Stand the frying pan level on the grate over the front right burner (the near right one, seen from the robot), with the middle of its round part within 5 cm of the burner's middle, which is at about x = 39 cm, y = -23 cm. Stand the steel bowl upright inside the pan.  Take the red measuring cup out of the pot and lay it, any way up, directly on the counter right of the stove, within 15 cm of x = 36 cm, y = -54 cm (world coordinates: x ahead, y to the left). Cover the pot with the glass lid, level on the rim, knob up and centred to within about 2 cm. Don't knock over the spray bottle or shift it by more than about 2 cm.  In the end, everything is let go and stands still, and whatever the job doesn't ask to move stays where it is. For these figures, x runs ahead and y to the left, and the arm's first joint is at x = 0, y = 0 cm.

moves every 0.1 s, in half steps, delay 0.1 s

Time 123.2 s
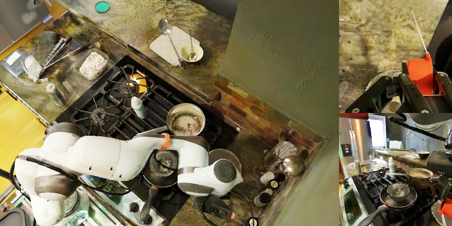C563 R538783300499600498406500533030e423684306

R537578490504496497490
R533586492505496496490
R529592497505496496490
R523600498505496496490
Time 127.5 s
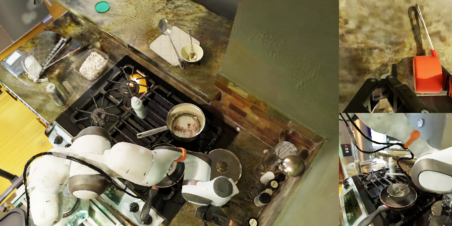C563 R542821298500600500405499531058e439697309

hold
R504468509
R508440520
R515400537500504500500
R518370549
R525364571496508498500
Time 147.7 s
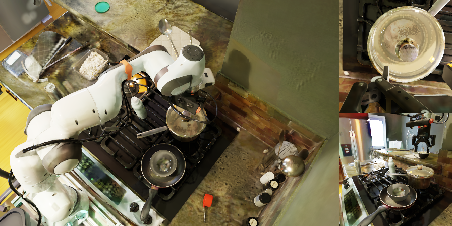C563 R515754386500600500414500550079e414683322

hold
R499504497
R499504497
hold
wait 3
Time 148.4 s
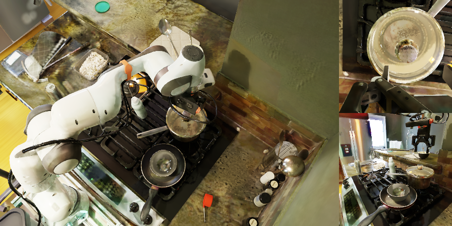C563 R515754386500600500414500550079e414683322

hold
hold
hold
hold
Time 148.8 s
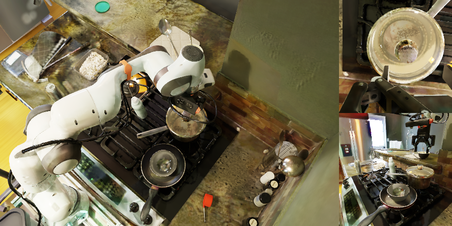C563 R515754386500600500414500550079e414683321

hold
hold
hold
hold
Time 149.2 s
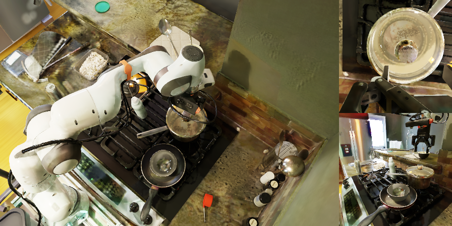C563 R515754386500600500414500550079e414683321

done
